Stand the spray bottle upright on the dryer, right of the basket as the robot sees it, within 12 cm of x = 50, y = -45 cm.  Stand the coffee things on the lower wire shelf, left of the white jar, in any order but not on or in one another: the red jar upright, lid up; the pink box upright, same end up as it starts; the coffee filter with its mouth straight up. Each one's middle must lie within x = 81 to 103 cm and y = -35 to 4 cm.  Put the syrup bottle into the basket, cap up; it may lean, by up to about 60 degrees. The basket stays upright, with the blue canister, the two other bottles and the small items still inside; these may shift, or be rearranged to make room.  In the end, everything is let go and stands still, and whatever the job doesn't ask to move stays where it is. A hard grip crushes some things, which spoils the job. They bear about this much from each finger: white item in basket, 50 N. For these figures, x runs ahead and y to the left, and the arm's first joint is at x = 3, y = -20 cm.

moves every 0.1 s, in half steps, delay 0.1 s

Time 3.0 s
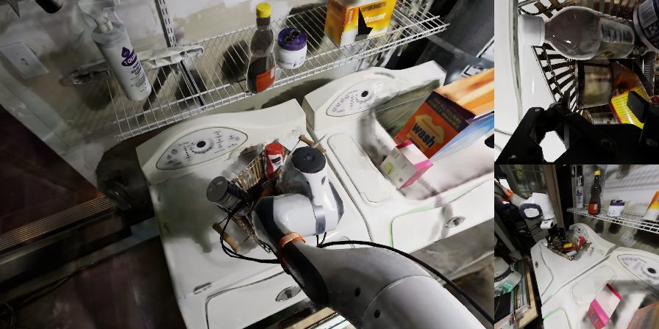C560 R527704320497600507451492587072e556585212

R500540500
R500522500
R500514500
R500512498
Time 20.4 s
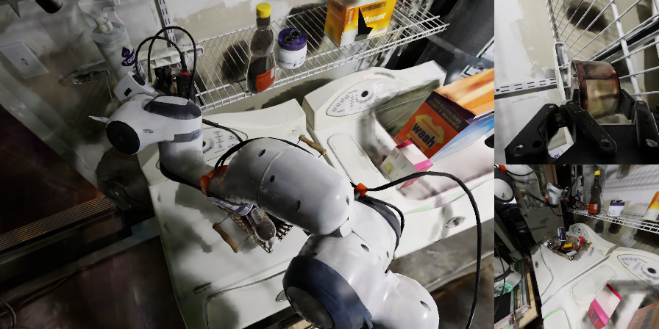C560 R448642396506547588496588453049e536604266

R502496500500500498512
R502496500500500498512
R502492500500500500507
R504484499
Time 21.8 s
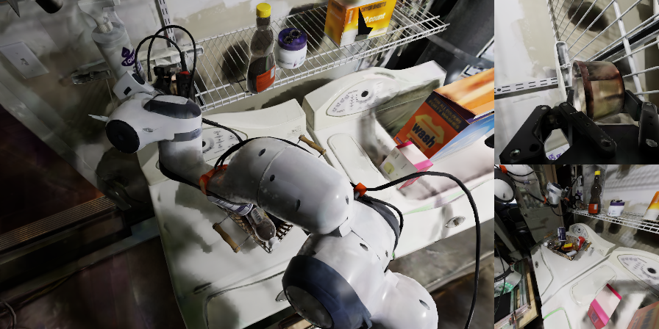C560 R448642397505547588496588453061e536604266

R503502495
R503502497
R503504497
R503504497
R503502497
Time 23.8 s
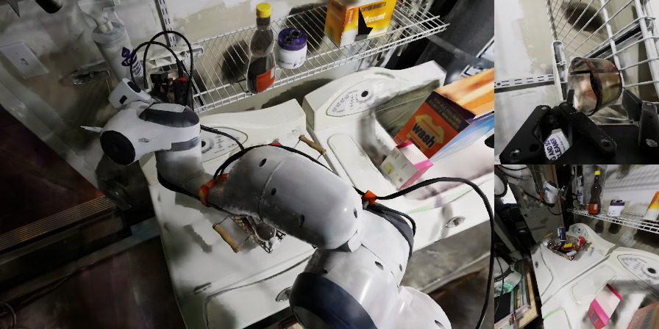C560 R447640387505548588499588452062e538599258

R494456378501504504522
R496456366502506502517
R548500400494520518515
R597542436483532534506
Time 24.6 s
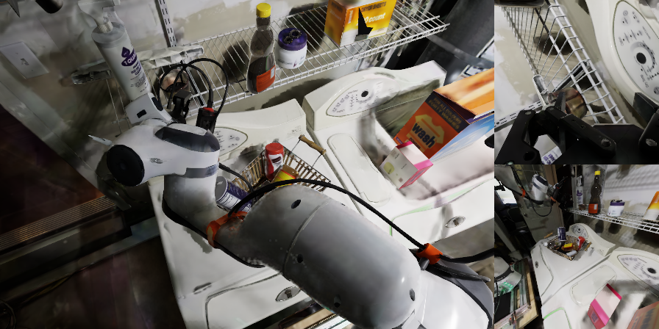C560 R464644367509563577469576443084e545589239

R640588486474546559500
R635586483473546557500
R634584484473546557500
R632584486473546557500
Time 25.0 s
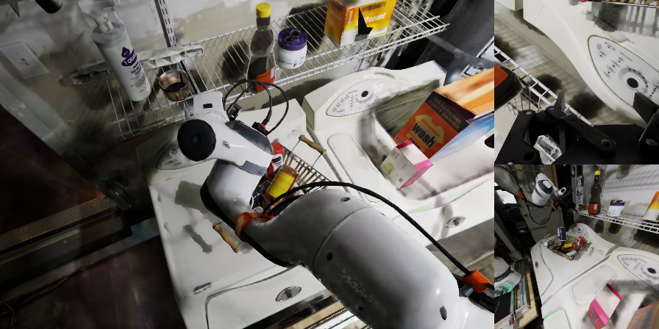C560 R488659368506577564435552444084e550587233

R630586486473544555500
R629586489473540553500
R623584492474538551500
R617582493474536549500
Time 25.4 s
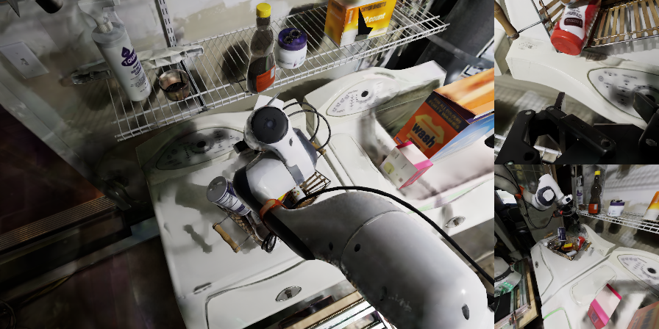C560 R514674366494587549409515461084e555586230

R591568497480528539500
R565554498484520530500
R523532501492508518500
R493518506495500507500
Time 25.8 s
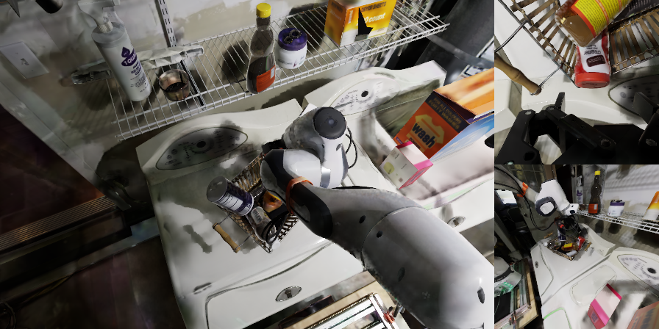C560 R529682365485589542403495475084e557586230

R477510507
R471508508498494500500
R473508508498494500500
R473508508500494500500
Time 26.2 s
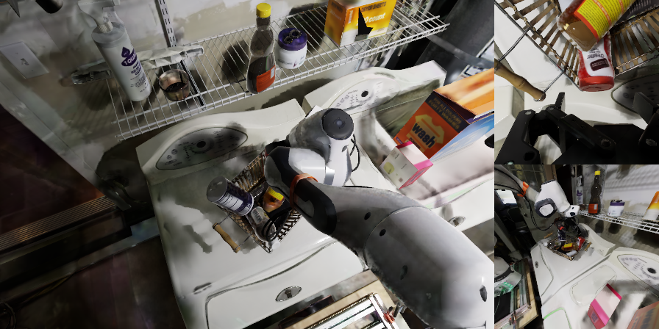C560 R530683365483589541403492477084e558586230

R477508509
R484506512
R492502512
R496498511
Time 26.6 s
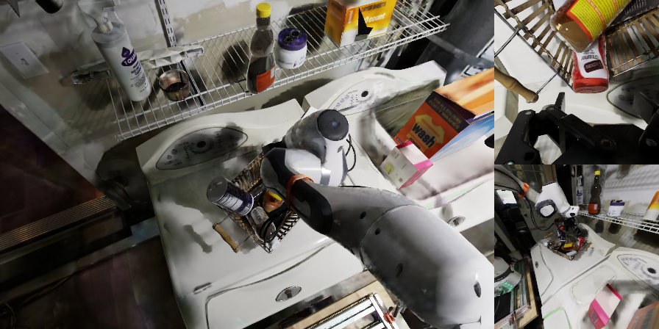C560 R528684365482590541404492475084e557586231

R500496508
R501496504
hold
hold
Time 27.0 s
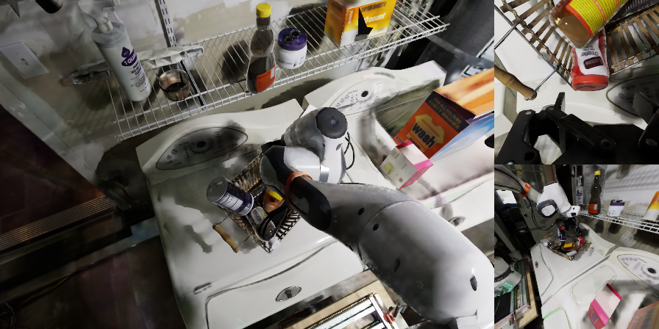C560 R527684366482589541404492474084e557586233

hold
hold
hold
hold
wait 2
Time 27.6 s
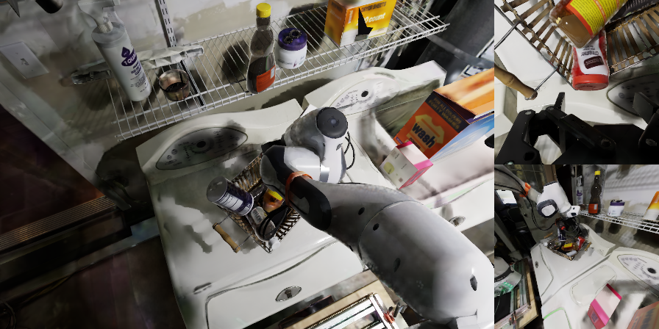C560 R527684366482589541404492474084e557586234

hold
R495534513
R490570531
R485594544
R482608551
R481600553
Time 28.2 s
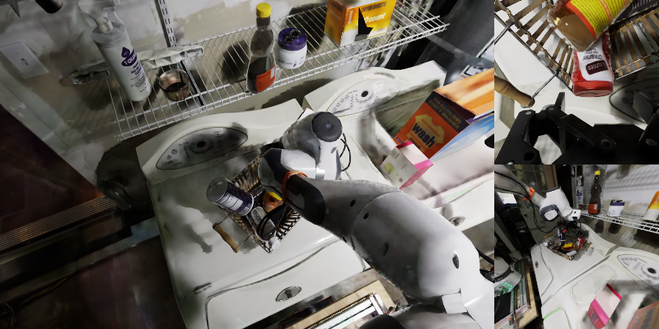C560 R527691369482589541404493475084e556587238

R479586554
R482556541
R486530530
R490510519
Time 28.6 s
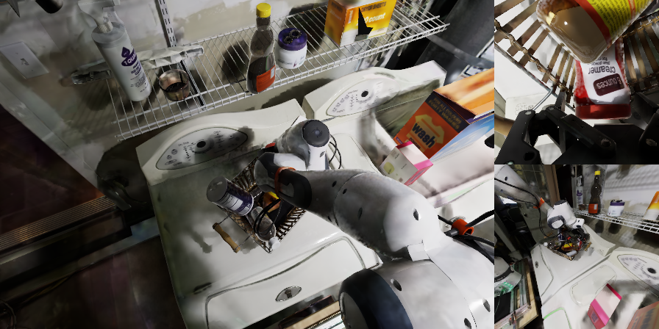C560 R525705374482590540403492475084e555591250

R490498512
R491496508
R491500506
R493502506
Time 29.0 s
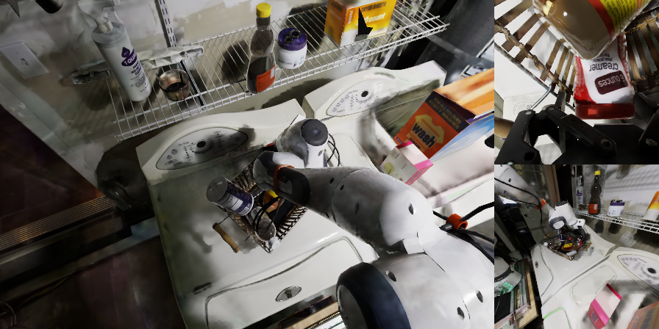C560 R525704375482590541404492475084e555592252

R495504503
R499506504502500500460
R503506503502500500460
R505504503500502500460
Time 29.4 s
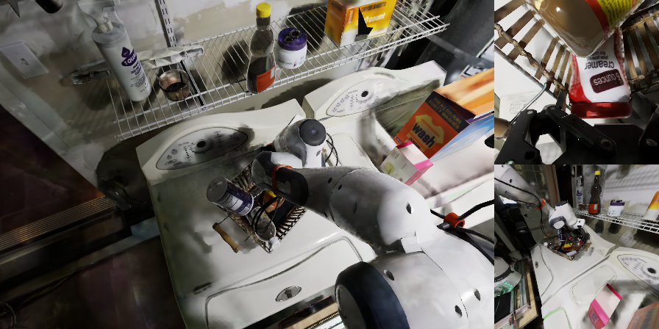C560 R523705376482589541404492474072e555592252

R504502499500500500460
R500504498498500500460
R500504498498500500460
R500504498498500500460
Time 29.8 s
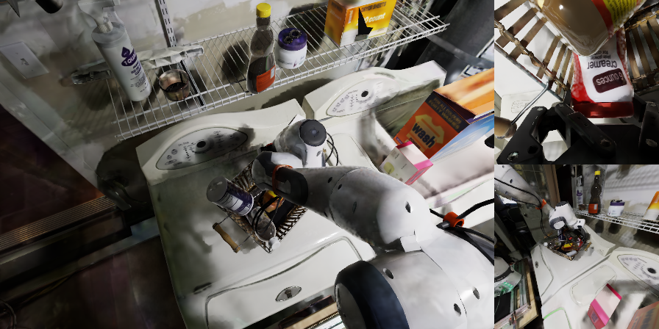C560 R524704376482589542404492474067e555592252

hold
hold
hold
hold
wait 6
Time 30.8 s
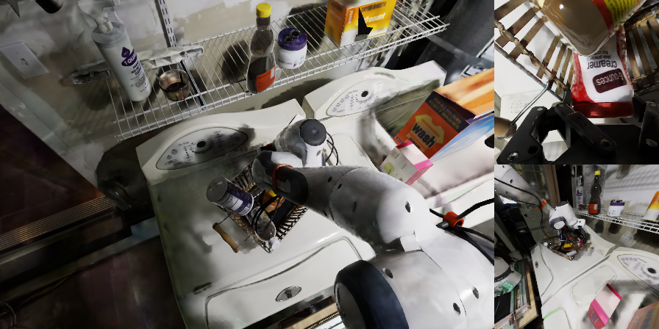C560 R524705376482589541404492474067e555592253

R501488504
R500474508
R499460515
R497446523
R496434529
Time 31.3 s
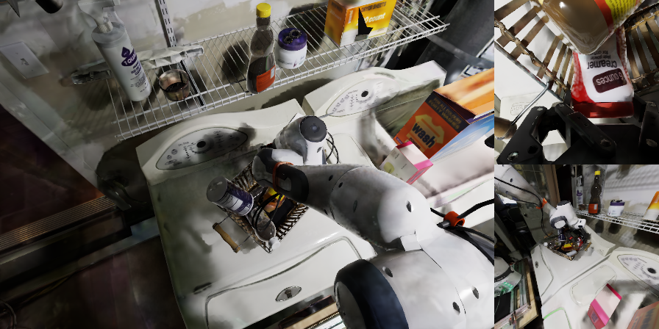C560 R524704376482590539404491474067e555592253

R495422534508502498490
R496414538508502498490
R494410538510502500490
R494400538510504500490
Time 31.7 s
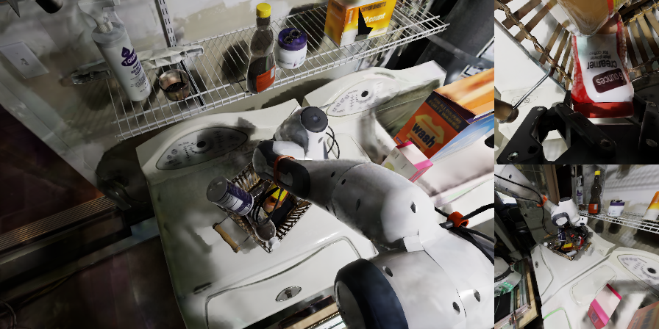C560 R524699379481591537404491473067e555592253

R495394534508504500490
R498388527508504498490
R502386520506504499490
R506376511506506499490
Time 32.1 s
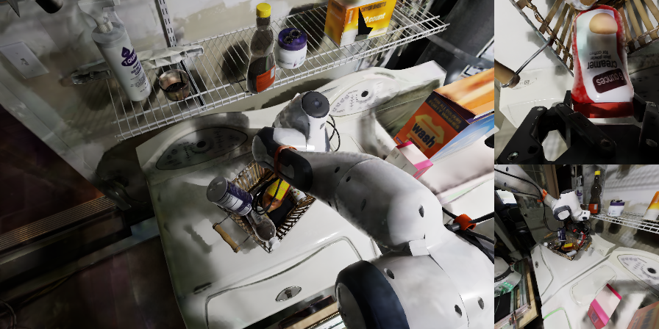C560 R522691383480590538404491472067e555592252

R511364504506506499490
R502350498510508498490
R492340491514510497490
R473332481518514496490
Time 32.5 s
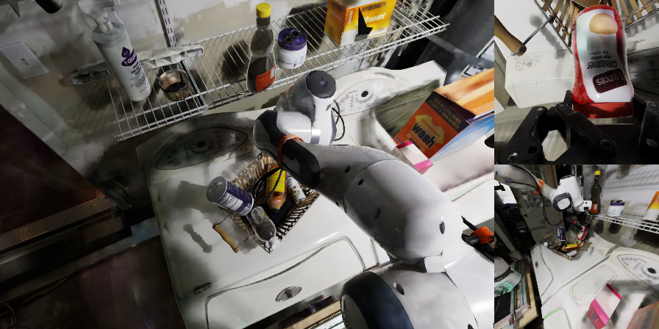C560 R521676385480590540404491472067e555590247

R460328474522516497490
R444322469526518498490
R437318464528520498490
R433316463530520498490
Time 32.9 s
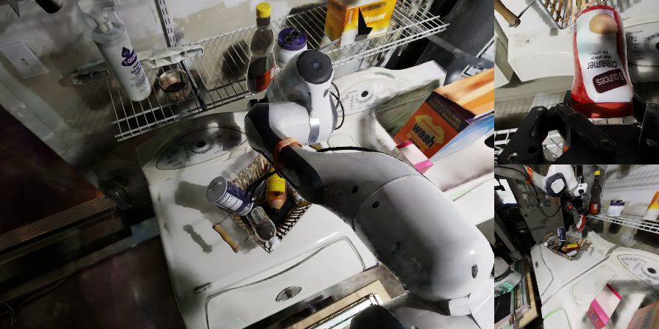C560 R512651383483585550403494477067e555587238

R431316464531520500490
R431334484533520499490
R433350504533520499490
R431386541533520499490
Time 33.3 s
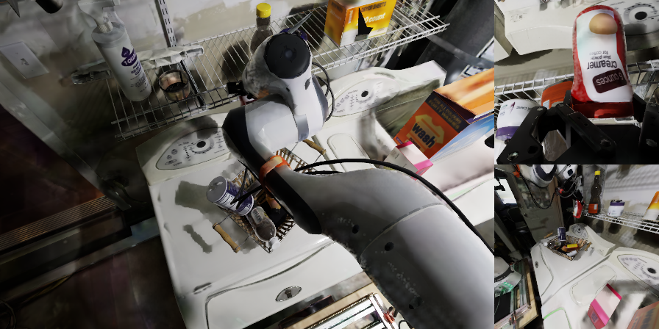C560 R502632380487579560402497482067e555586232

R428412573531520502490
R422446615531520502490
R415468647533520503490
R415478657532516505490
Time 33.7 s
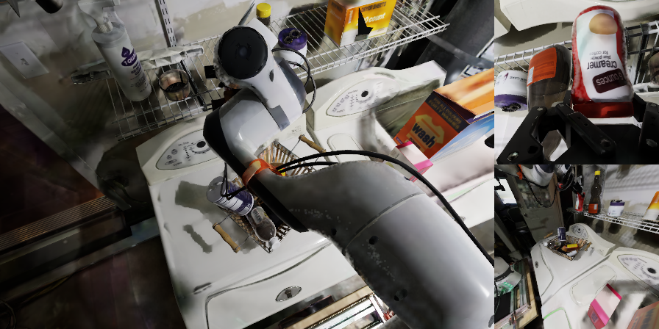C560 R492623387494570571400502491067e551588239

R413480658528512506490
R419474646524508507490
R425466637520506508490
R442468609516506507490
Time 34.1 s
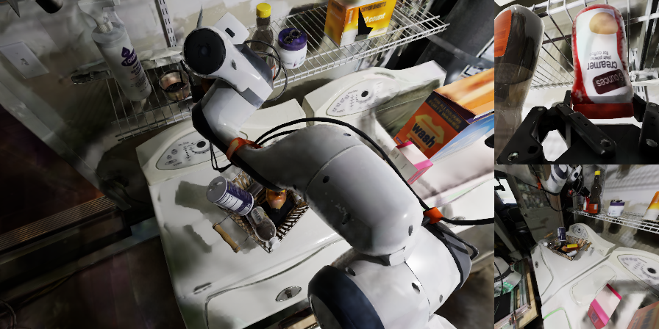C560 R481626407498564577400503495067e545597258

R453476588511506506490
R467484558509504504490
R477494538509504504490
R484500522509502502490
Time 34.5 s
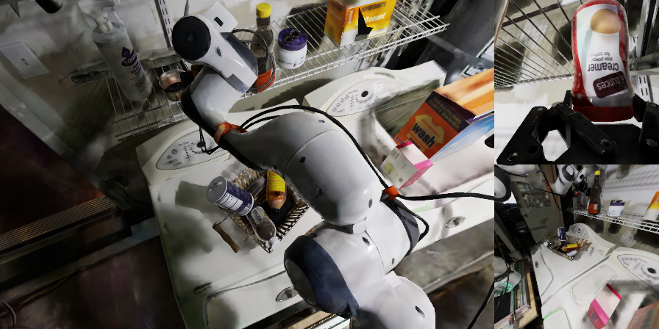C560 R475626419498562579400501497067e540606270

R488506511507502503490
R489510504505502503490
R488516503505502505490
R488516503505502505490
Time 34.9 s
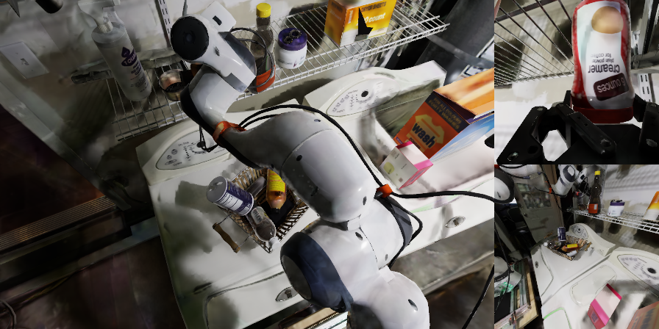C560 R475626420499561579400502497067e539607271

R488516503505502505490
R490516502503502505490
R490516500503502505490
R490516500503502505490
R490516500503502505490
R490516500
R488516501
R490514494511502506490
R493512487518500506490
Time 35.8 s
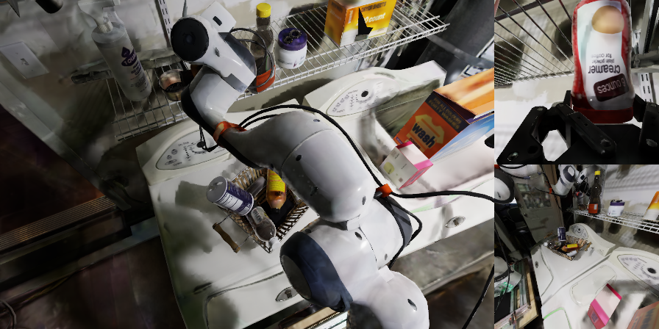C560 R475626421499560580400502498067e539607271

R497510478522500506490
R501510465524500507490
R502510454522500508490
R505510448522500508490
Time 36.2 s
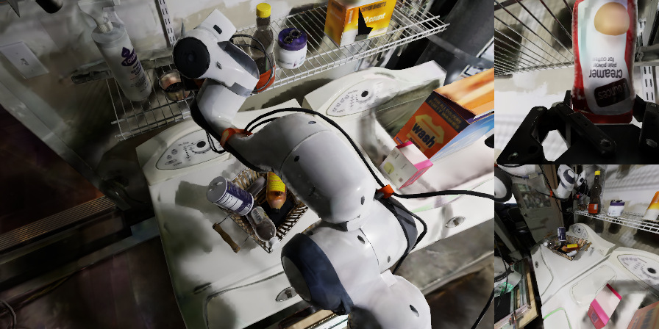C560 R475626422499549587400502498067e539605269

R507510445522498508490
R508510443522498508490
R508512451514498507490
R507512458506498507490
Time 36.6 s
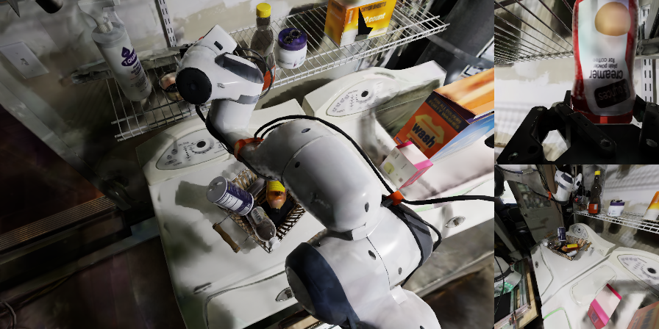C560 R476625418499538592400501499067e540602265

R507514464501498506490
R505514466
R504514471
R504514471
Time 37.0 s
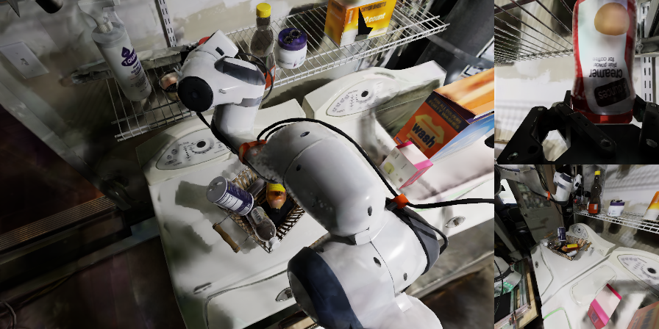C560 R476625417499538593400500499067e541601263

R504514472
R504514472
R503514469
R504514462
R504514460
R503514458
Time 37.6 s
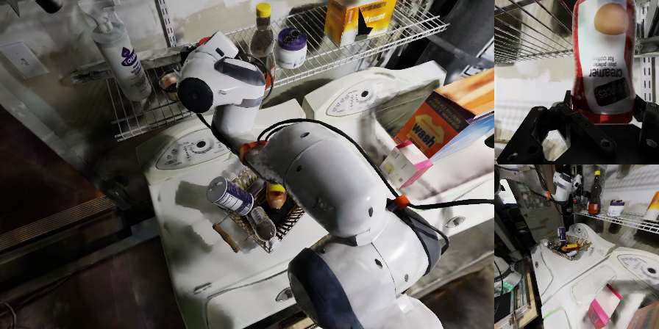C560 R476625417499537593400500499067e541600263

R503510469498496502516
R504506481498496502516
R504506483499496504516
R503502483501496504512
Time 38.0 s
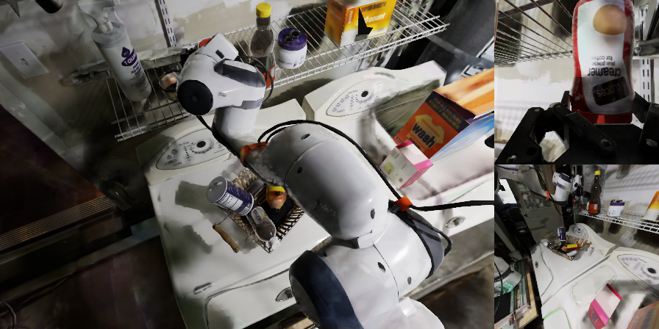C560 R476627416500538592400500499081e541600262

R501492484501496504500
R499486484503496505500
R499484484503496505500
R499484484503496505500
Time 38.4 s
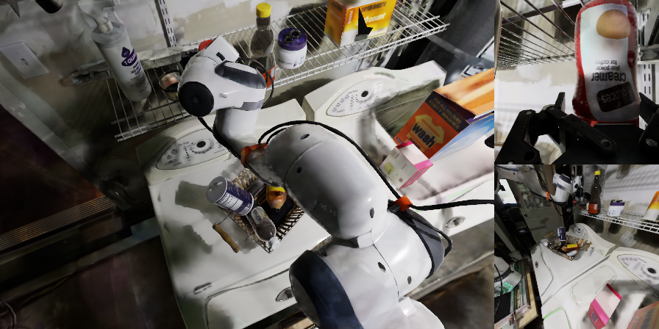C560 R476628416500539592400501499083e541599262

R501486484503496503500
R503488485
R506492489
R505496493
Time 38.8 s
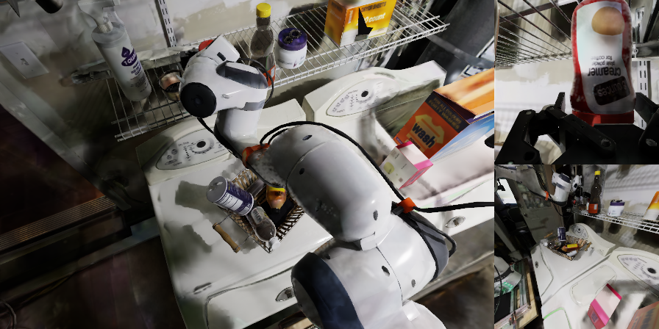C560 R476626414497538593400499498083e542599261

R503500497
hold
hold
R499500504
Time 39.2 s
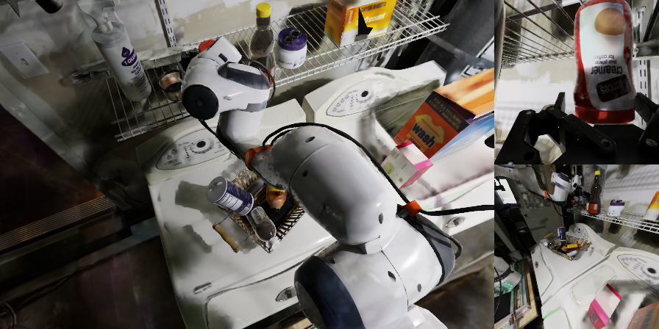C560 R477626413497538593400499498083e542598260

R497498505
R497498503
R497498503
R497498503
R497498503
R497498503
R497498503
R497498503
R497498503
R497498503
R497500505
R499500504
R499502504
R499502504
R499502504
R501490475
R501478447
R505460407
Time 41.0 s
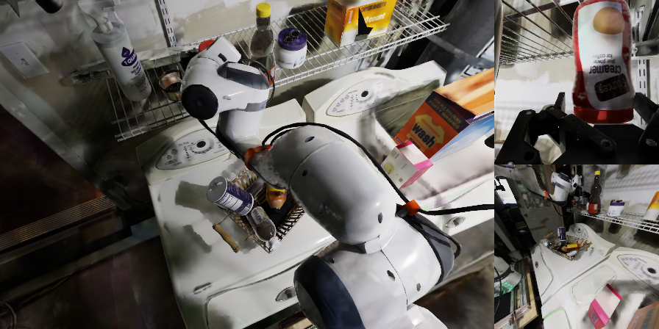C560 R475625413497537593400498497083e543597258

R512448375
R521436340
R528430318496506499500
R563430357492508491500
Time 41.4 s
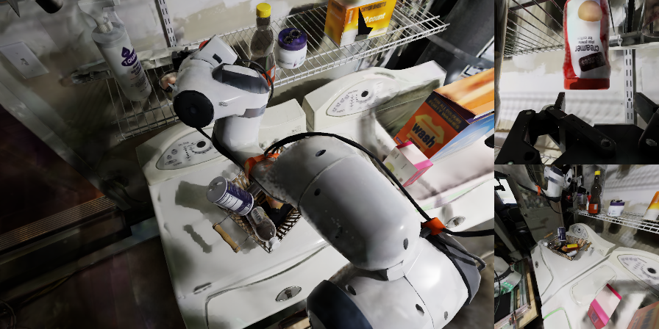C560 R473616401495535593400498495083e545593250

R600434405486510485500
R626442450479506480500
R635450479473500479500
R631460490468490482495
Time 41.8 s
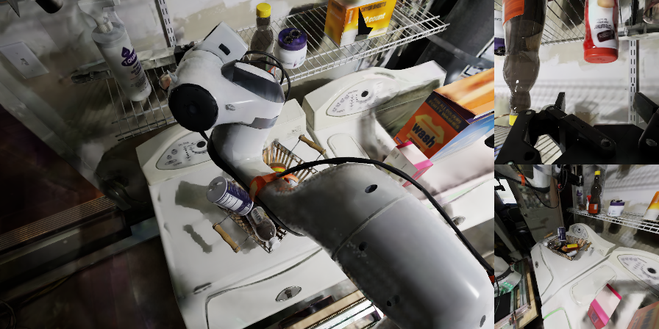C560 R483602389499540592400503498083e551587237

R623464494466482485495
R611466494466472487495
R601470495465464491500
R591480497468452493500
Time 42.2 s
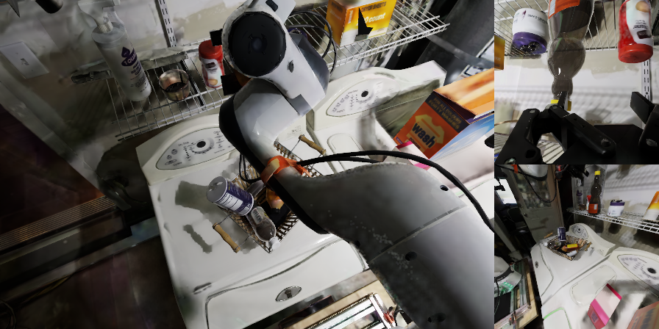C560 R501595390494554584401509488078e555586234

R582486499469444497500
R570492501473434500500
R559494506480428502500
R546496513489422506495
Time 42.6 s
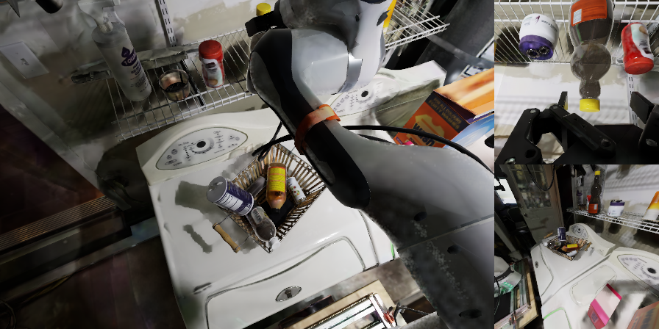C560 R517593390470567568410504457078e558587236

R537498521496418509495
R525498523502430508495
R518496525506444507500
R502494518505464503500
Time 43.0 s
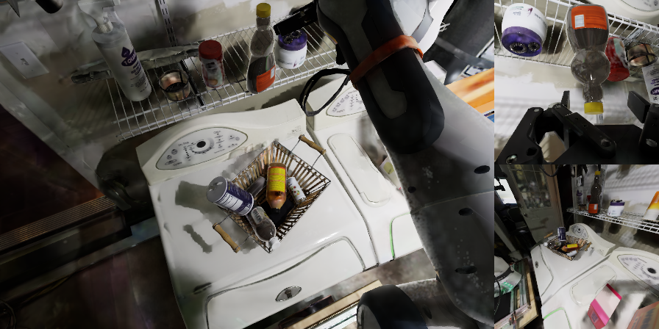C560 R524593391447566553428499430072e559588243

R492494510504478501500
R489492504502488502500
R491490498500492502500
R494492493500494502500
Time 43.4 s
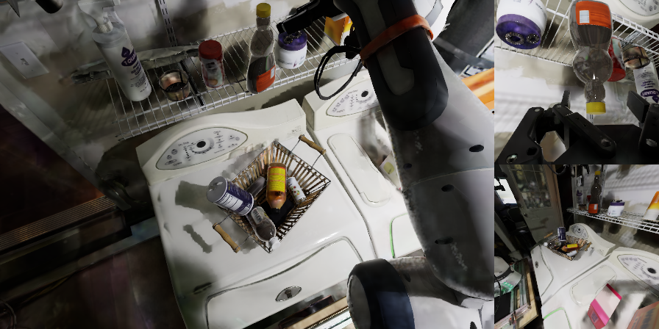C560 R523593394442565549436501424072e558590249

R496492493498494502500
R501496494
hold
hold
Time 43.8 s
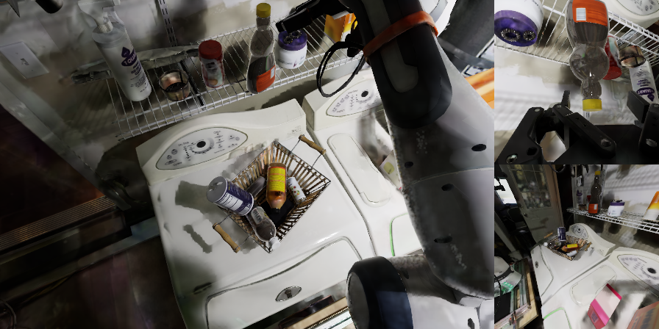C560 R523592393440565547437500422072e558591249

hold
hold
hold
hold
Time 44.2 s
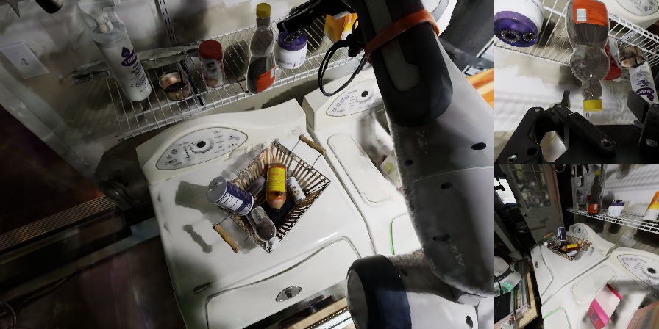C560 R523593393440565547438499422072e558591250

hold
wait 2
R474508520
R445518540502502502500
R426524557502502502494
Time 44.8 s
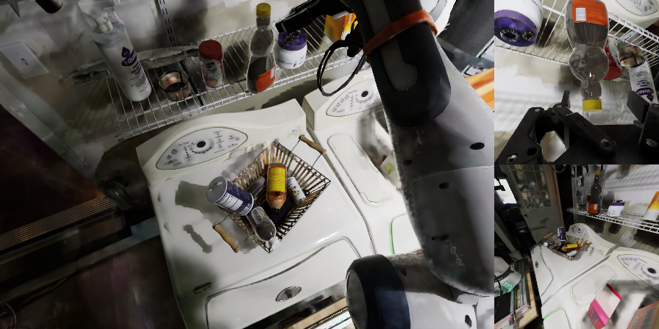C560 R521593394440565547438499421072e557592252

R421528568502504502494
R427526569500506502495
R436522565500506502500
R460510550500506502500
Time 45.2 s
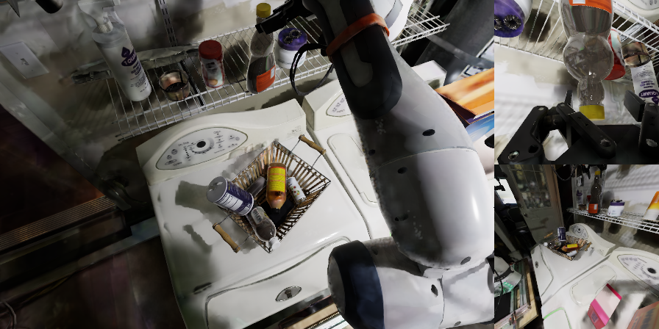C560 R511598401440565546439500420066e553594257

R479500533501506504500
R492492522501508504500
R499488515501508504500
R502488510499506504500
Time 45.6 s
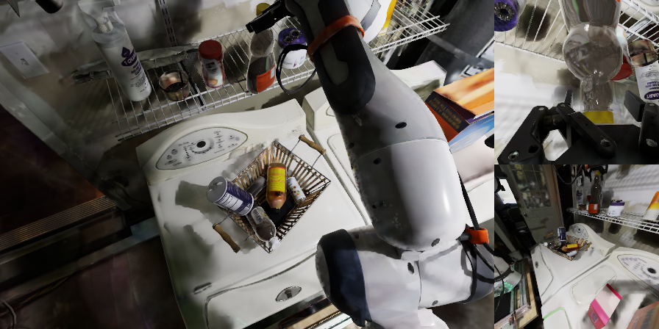C560 R506600405440565546439501420066e551597262

R502490510499506504500
R502496510499506504460
R500500508500504502460
R499502504500502500460
